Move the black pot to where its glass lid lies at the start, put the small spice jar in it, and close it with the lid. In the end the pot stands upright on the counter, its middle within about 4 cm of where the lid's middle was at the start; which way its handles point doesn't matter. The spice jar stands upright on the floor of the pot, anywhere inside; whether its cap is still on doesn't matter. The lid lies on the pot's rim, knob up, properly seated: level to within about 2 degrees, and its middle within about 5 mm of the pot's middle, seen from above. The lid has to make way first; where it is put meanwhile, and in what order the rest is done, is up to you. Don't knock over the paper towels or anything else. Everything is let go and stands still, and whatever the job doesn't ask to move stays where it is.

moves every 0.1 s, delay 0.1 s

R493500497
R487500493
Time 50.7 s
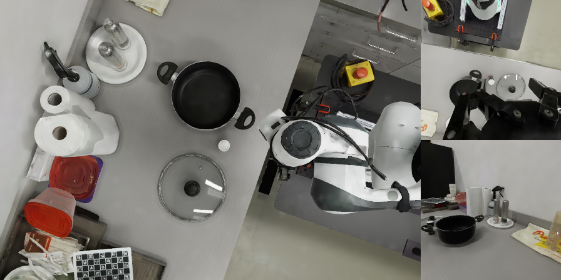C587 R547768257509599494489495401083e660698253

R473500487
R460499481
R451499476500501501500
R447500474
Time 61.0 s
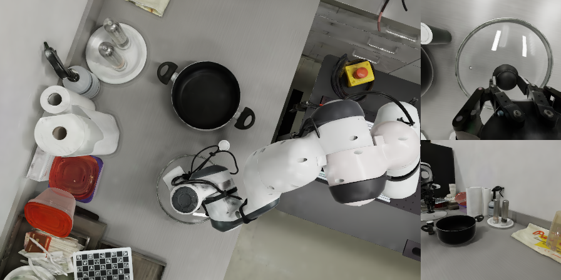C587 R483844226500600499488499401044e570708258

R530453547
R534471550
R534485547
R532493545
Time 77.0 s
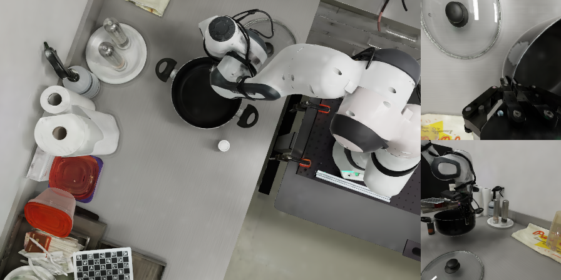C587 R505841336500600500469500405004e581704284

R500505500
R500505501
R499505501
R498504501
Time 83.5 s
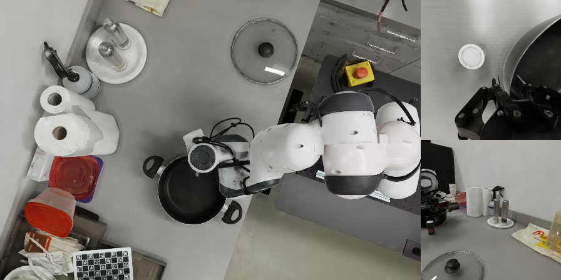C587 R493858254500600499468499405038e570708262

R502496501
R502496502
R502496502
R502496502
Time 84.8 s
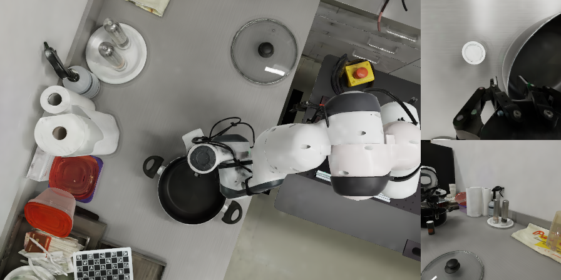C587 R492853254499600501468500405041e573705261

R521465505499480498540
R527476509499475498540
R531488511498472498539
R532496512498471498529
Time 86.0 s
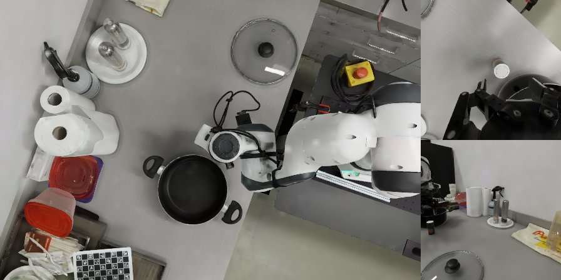C587 R510843263502600502533501405083e590695264

R503507501498491502500
R502508501498491502500
R501509501498491502500
R500508501498493502500
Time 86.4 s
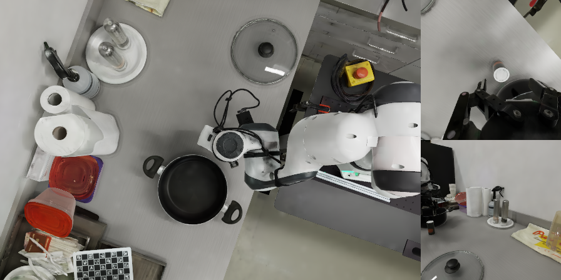C587 R512844263502600501540501408083e591695264

R498507500498495501500
R496506500498496501500
R495505499498497501500
R495505499498498502500
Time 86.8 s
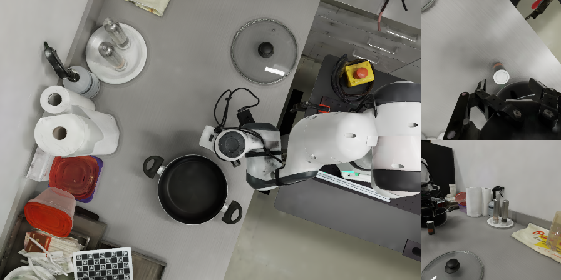C587 R513845264501600501543501410083e591695265

R495505499498498502500
R496505499
R497505499
R498503499
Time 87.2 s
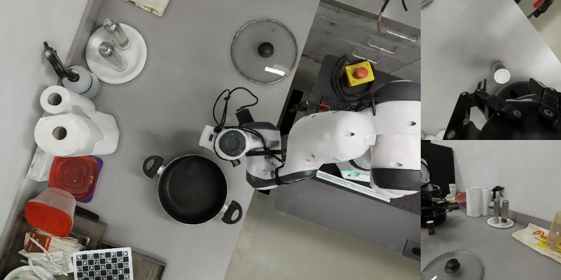C587 R513845264500600500544500410083e590695265

R498501499
R498500499
R498499499
hold
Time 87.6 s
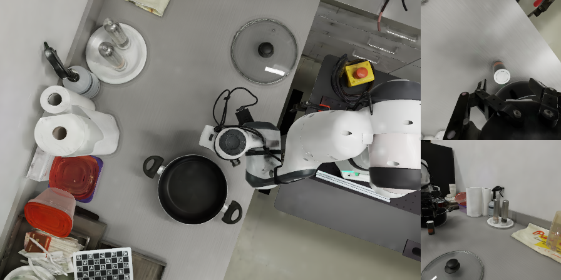C587 R513846263500600500545500410083e589696266

hold
hold
R499504501
R498509502
R498521503
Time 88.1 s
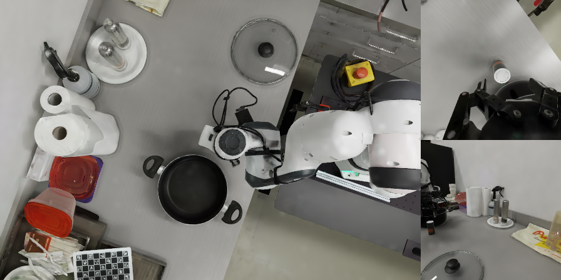C587 R512846263500600499545500410083e589696266

R497532505
R497537505
R497538505
R497531503
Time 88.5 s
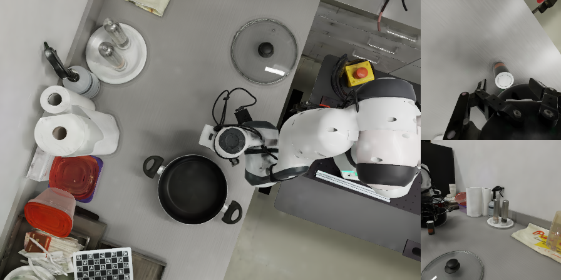C587 R512853264499600498545499411083e583699267

R497524502
R497516501
R497510501
R498505501
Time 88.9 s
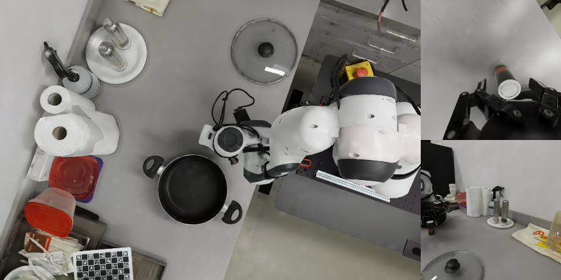C587 R512861264500600498545498411083e577703269

R499502501
R499501502
R499501502
R500501502502501500460
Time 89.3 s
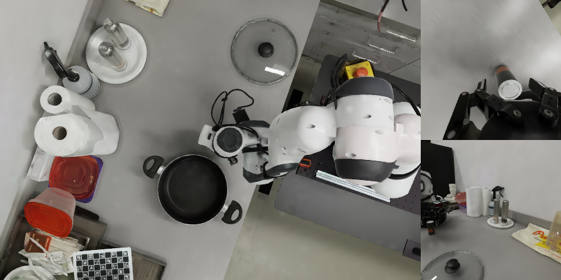C587 R511861264500600498545498411083e576704268

R500501501502501500460
R500501500501500500460
R500501500501500500460
R500500500500500500460
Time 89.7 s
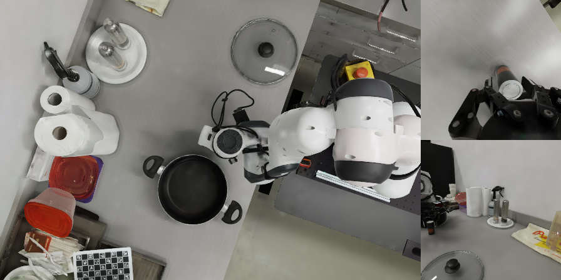C587 R511861264500600500545500410055e575704268

R500500501500500500460
R500500501500500500460
R500500500500500500460
R500500500500500500460
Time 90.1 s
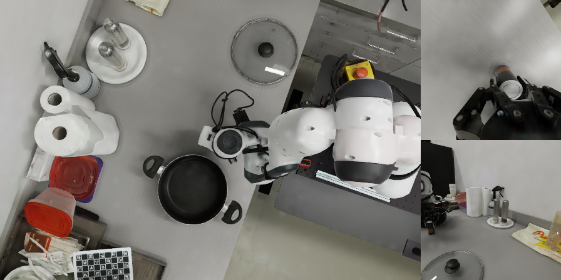C587 R511861264500600500545500410042e575704268

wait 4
R500490500
R500480500
R500465500
R502451500
R506447500
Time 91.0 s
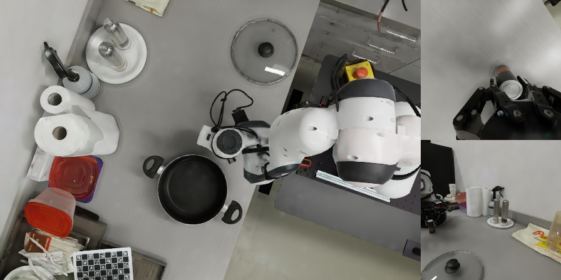C587 R510859264498600500544501410042e577702267

R509447500
R512461500
R515474500499498497490
R515486499499498497490
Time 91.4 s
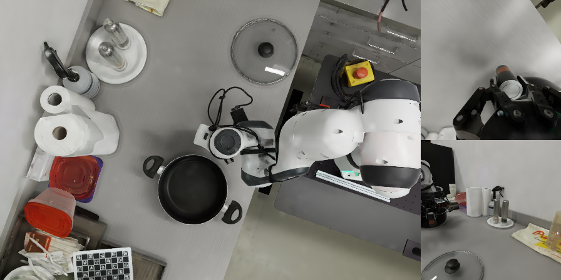C587 R508847265498600501543502410042e586697266

R515492499499498497490
R513493499499499497490
R512493499499499497490
R509492499
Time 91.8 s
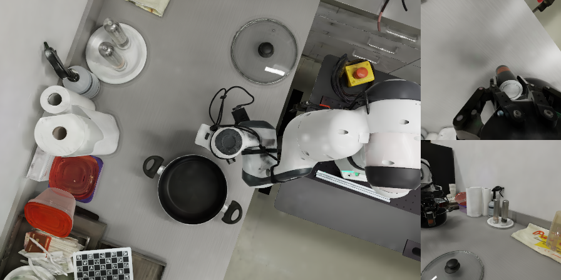C587 R509846265499600500544501410042e588696266

R506493500
R504495500
R502498500
hold
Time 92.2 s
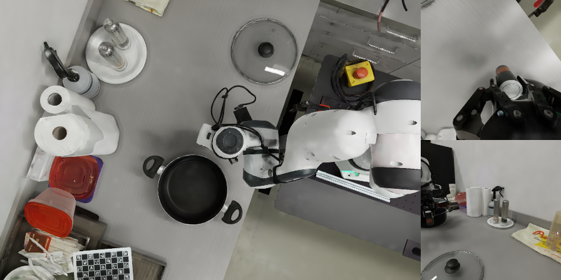C587 R511844264500600500544500410042e590695265

hold
R499502500
R498502500
R498502500
R498502500
R498502500
R498502500
R498502500
R498502500
R498502500
R498502500
R498501500
R498501500
R498500500
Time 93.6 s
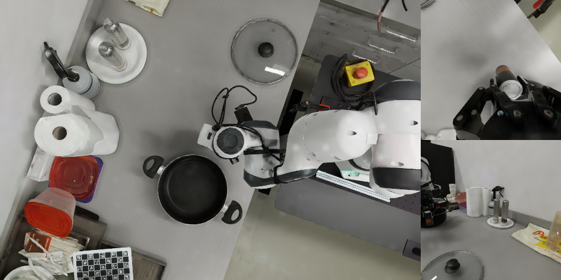C587 R512844264501600500545500410042e591695265

hold
hold
R499491500
R499483499
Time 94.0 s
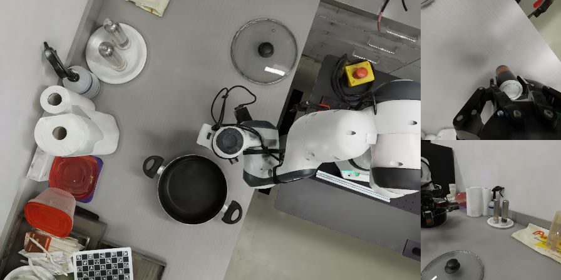C587 R511844264501600500544500410042e591695265

R497470496
R497458492
R493455483
R490457477
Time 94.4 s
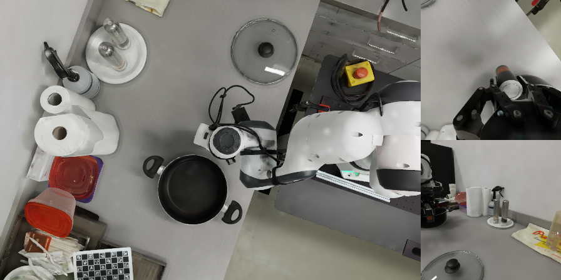C587 R509838263500600499543499410042e593694264

R485470468
R482482462
R479491459
R476499459
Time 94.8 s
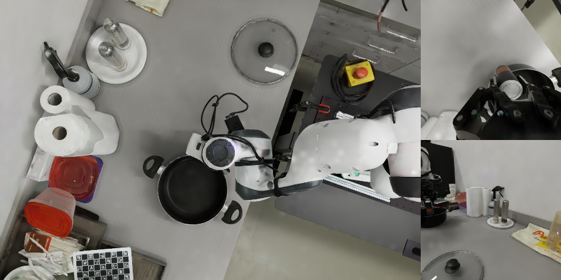C587 R503829255499600499545500411042e596693262

R473505460
R471509462
R472517464
R472523465
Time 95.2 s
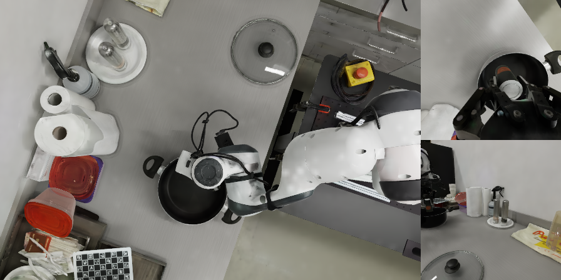C587 R496830242499600498545499411042e590695261

R474527467
R477534472
R479540477
R481544481
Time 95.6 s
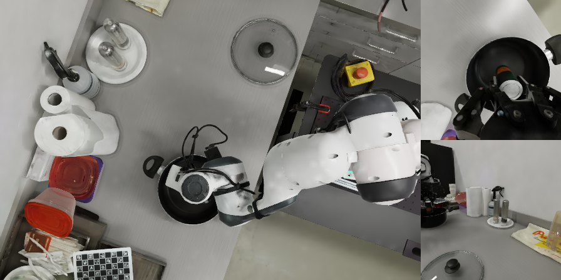C587 R490837233501600498545498411042e579701259

R484544487
R488541492
R490534496
R492527498502500503490
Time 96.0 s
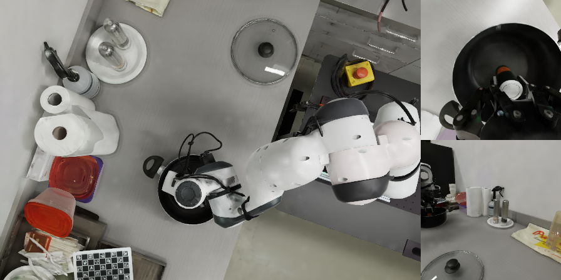C587 R487850229503600498544497410042e570708258

R493521498502500503490
R494516498502500503490
R495510498502500503490
R495507498502500502490
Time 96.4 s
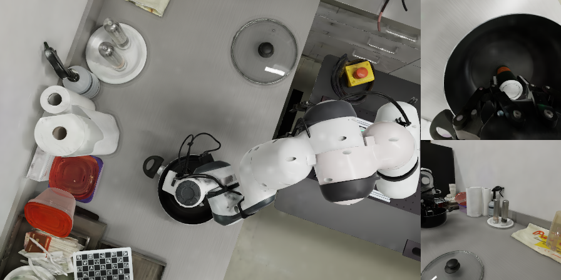C587 R486857229502600498544498410042e565712258

R495507499
R496508499
R496510499502500503490
R497511499502500503490
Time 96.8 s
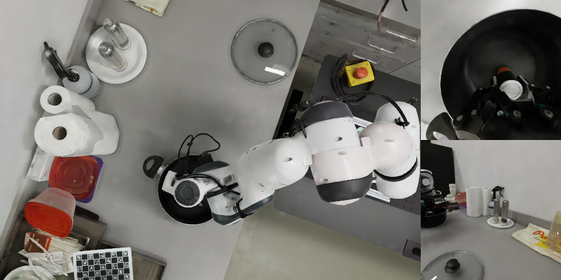C587 R486859228503600499544498410042e564714258

R497508499502500503490
R497504499
R497503499
R497503499
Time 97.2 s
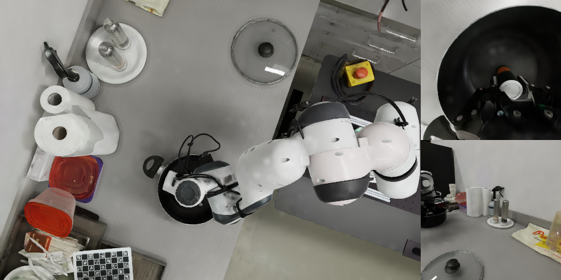C587 R486860228502600499544498410042e563715257

R497503499
R497503499
R498503499
R499503499
R499503499
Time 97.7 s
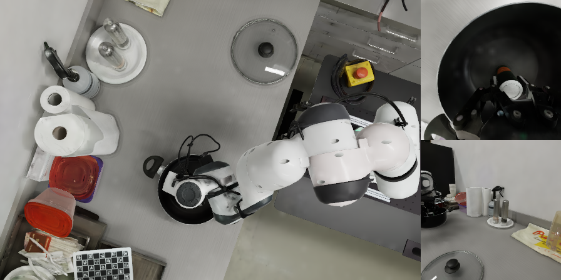C587 R485861228501600500544500410042e563715257

R500502500
R501502500
R501503500
R501502500
R501502500500500500525
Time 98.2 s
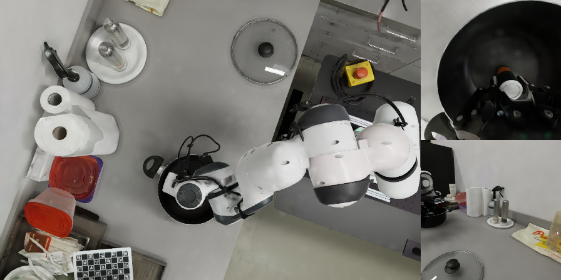C587 R485861228500600500544500410042e563715256

R501502500499500500525
R501502500499500500525
R501501501500500499517
R500498501500500500508
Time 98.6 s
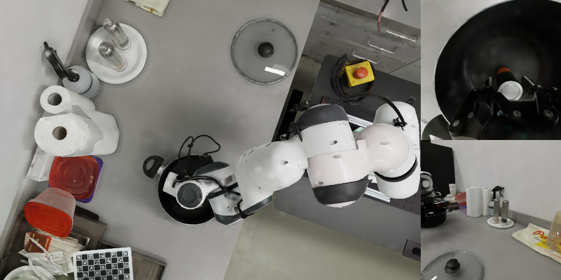C587 R485862228500600500544500410062e562715256

R499496501
R499495501
R500495501
R500496501
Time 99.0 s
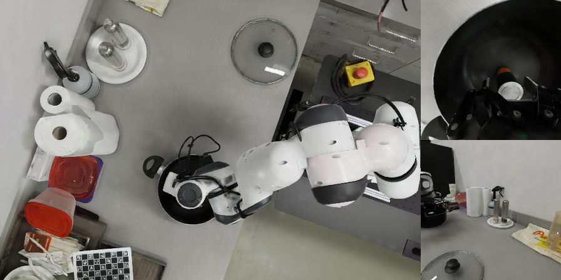C587 R485862228500600500544500410066e562716256

R501496501
R502497501
R502497501
R502493501
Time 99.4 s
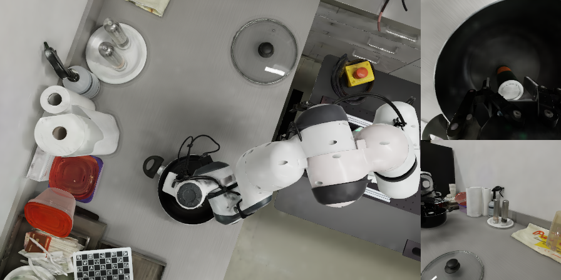C587 R484862228499600500544500410066e562715256

R503489501
R504468501
R506449501
R512444507500500497517
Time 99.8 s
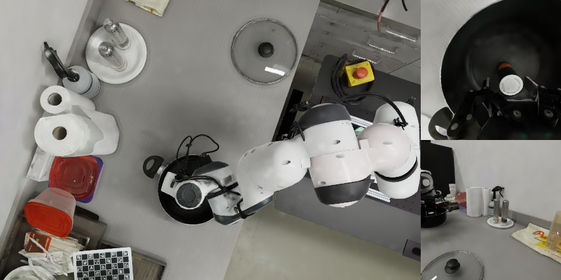C587 R483857228498600500544501410066e564713257

R518446514500500497517
R526464526499500497513
R532481535499500497500
R535494539499501497500
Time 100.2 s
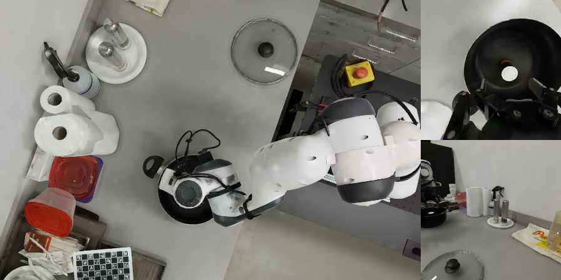C587 R484843233498600501543502410083e573705259

R535499541499501497500
R533500539
R530499538498501500500
R529499539
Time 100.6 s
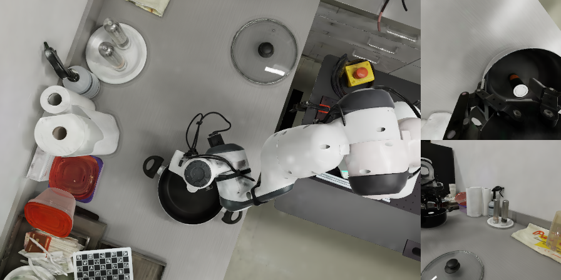C587 R492842247501600502541501409083e579701263

R528498540498501501500
R528498540
R527498540498502501500
R526498539
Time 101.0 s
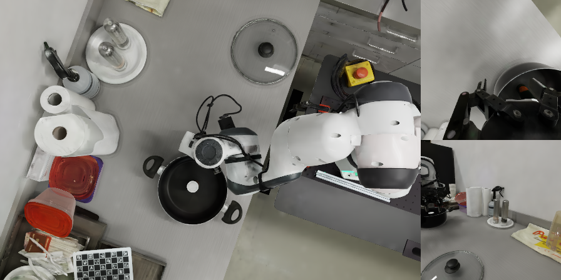C587 R500842260501600501539501408083e584698266

R526498539499502501500
R526498539
R525498539499502502500
R525498539498502502500
